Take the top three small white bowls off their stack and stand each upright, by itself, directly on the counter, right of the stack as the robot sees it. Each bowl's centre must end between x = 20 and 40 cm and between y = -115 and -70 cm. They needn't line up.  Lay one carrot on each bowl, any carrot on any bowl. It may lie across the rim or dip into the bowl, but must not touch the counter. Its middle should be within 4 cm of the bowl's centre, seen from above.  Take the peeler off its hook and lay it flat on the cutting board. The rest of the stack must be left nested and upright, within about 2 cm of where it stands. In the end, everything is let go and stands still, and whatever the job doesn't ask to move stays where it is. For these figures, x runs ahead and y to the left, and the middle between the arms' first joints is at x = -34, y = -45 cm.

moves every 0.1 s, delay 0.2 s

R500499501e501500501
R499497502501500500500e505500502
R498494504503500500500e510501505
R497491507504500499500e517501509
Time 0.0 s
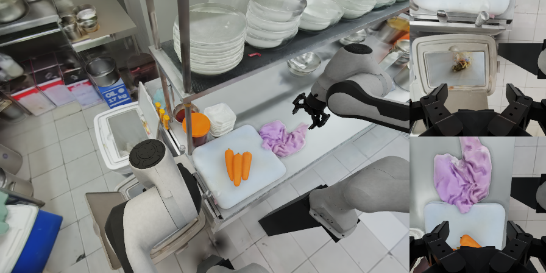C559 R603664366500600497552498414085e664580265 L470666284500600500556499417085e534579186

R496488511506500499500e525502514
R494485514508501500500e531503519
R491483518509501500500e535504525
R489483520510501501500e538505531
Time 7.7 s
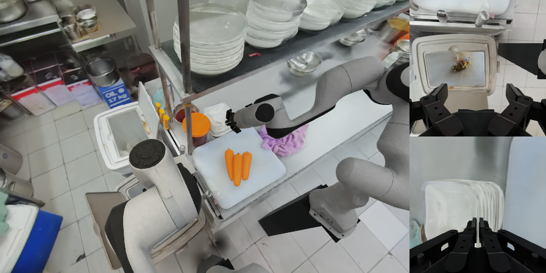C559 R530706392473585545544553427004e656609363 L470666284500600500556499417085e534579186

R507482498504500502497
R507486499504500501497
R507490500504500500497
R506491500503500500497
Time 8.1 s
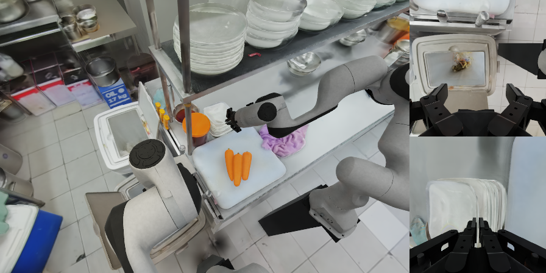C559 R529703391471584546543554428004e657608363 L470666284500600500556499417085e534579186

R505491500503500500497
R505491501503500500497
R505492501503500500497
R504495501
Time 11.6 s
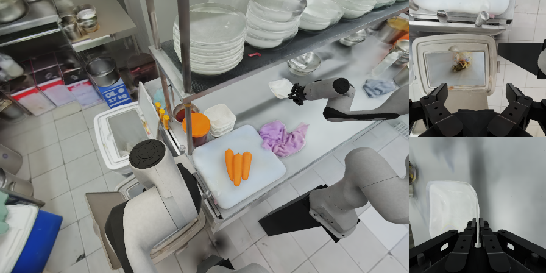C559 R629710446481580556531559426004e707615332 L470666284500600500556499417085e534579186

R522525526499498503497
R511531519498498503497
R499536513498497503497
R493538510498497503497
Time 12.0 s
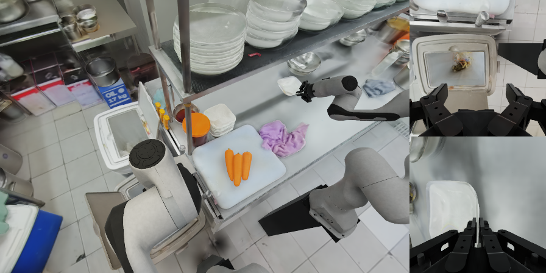C559 R644714455482580557530560425004e710621333 L470666284500600500556499417085e534579186

R490535509499497503497
R491530508500497502497
R492522508500498502497
R493516508
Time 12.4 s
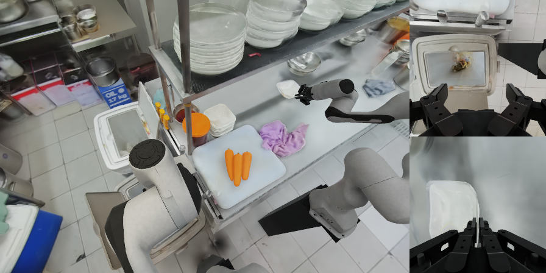C559 R645722455481581555530558425004e711626335 L470666284500600500556499417085e534579186

R494511508
R494510507
R494509506
R494510506
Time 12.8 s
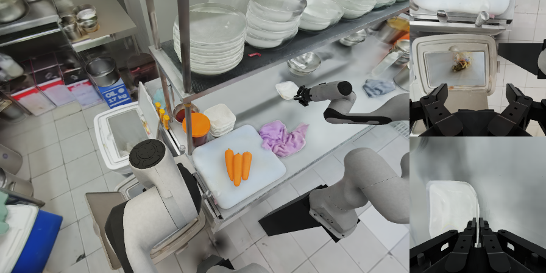C559 R644725456480581555530559425004e711629336 L470666284500600500556499417085e534579186

R494509505
R496507504
R498504502
hold
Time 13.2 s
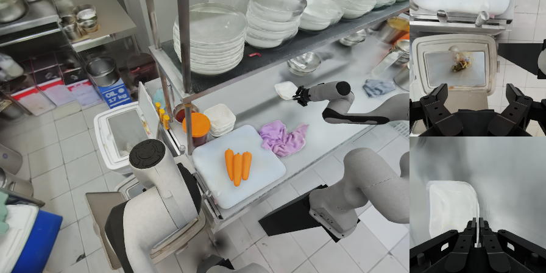C559 R643726457479581555530559425004e711630337 L470666284500600500556499417085e534579186

R502501499
R502501498
R501501498
R501501498
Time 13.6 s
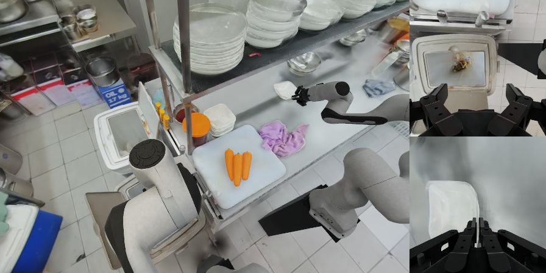C559 R643727458478580555530559425004e711632338 L470666284500600500556499417085e534579186

R501501498
R501501498
R501501498
R501501498
R501501498
R501501498500500500517
R501500498500500500517
R503493494500500500515
R503484491500500500507
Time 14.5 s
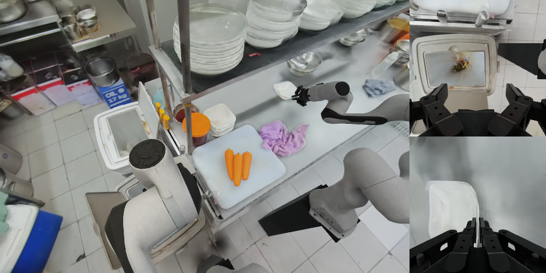C559 R643727458478581555530559425010e711632338 L470666284500600500556499417085e534579186

R502471486
R501460481
R493459476
R486464472499499498500
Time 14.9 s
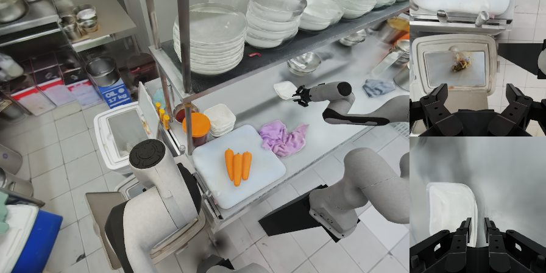C559 R644725456478580556529560425021e712631336 L470666284500600500556499417085e534579186

R468473466498498498500
R455479462496498498500
R440482457496498498500
R433482454495499497500
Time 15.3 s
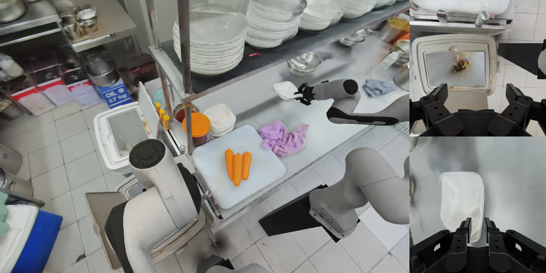C559 R639715450476579556532561427021e712624331 L470666284500600500556499417085e534579186

R429483452496499496500
R428483452497499495500
R429484453498499494500
R430484454498500494500
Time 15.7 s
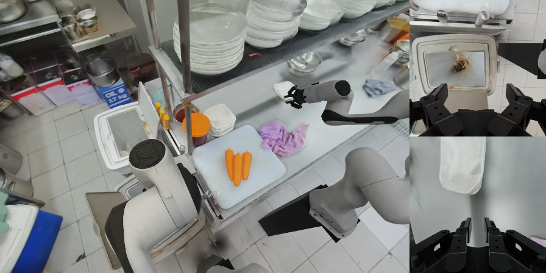C559 R618710437472581551535559427021e709618332 L470666284500600500556499417085e534579186

R431484455498500494500
R431485455498500495500
R430485455498500495500
R430486455498500495500
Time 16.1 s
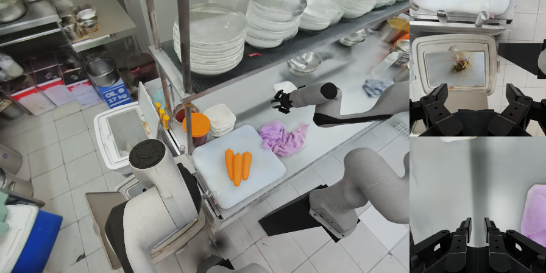C559 R595705423471583548539556427021e702612337 L470666284500600500556499417085e534579186

R430487455498500495500
R429488455498500496500
R429490455499501496500
R429492456499502496500
